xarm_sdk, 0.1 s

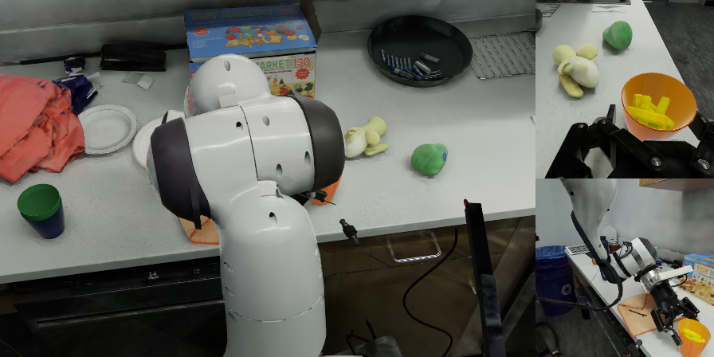R 471 -271 47, -26 -84 -48, -96 28 3, 87. Camera -252 119 1015, 60 -23 -76, -35 -94 0
arm.set_servo_cartesian([471.4, -271.0, 46.9, 176.2, -61.2, -102.8])
arm.set_gripper_position(844)

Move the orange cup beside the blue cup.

arm.set_servo_cartesian([469.0, -268.3, 41.3, 179.3, -60.3, -105.5])
